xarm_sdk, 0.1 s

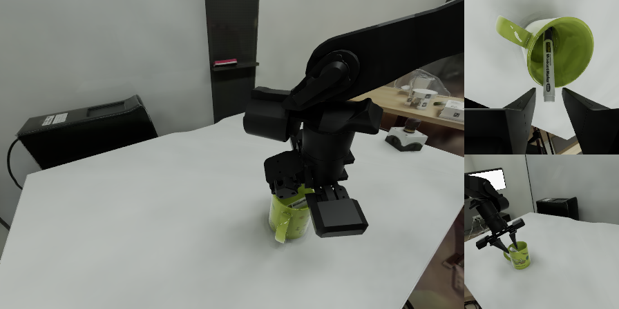R 412 107 114, 9 -35 -93, 80 -53 28, 34. Camera 286 378 381, 69 -45 -56, -55 -83 -2
arm.set_servo_cartesian([412.1, 107.3, 114.4, 163.4, 13.4, 52.7])
arm.set_gripper_position(336)

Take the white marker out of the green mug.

arm.set_servo_cartesian([412.3, 107.3, 114.4, 163.4, 13.4, 52.7])
arm.set_gripper_position(0)
